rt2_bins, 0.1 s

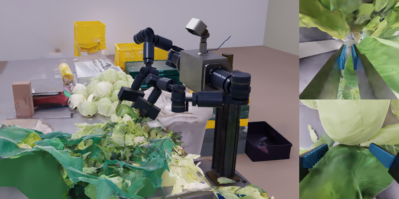R 441 -229 93, 37 -28 -89, -93 -15 -34, 87. L 394 -81 46, 46 -20 -87, 72 -49 49, 12. Camera 953 1675 880, -32 -88 -34, -94 34 0

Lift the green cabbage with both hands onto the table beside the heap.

0 129 127 128 128 128 128 17 127 130 127 128 128 128 215
